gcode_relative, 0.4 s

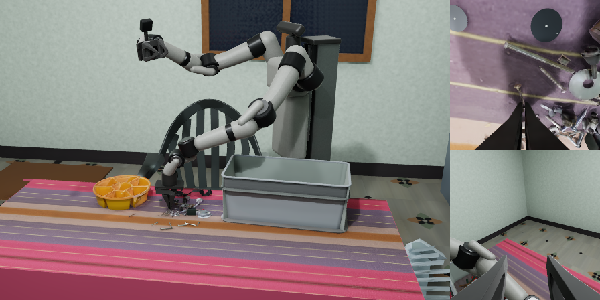R 529 43 560, -25 97 3, 96 25 -10, 37. L 548 159 14, 2 1 -100, -93 35 -1, 2. Camera 922 1757 829, -33 -88 -34, -94 35 0

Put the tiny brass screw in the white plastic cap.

T1 G91 G1 X0.0 Y0.0 Z0.0 A0.0 B0.0 C0.0 S37.6
T2 G91 G1 X-1.3 Y-0.1 Z0.6 A0.0 B0.0 C0.0 S0.0
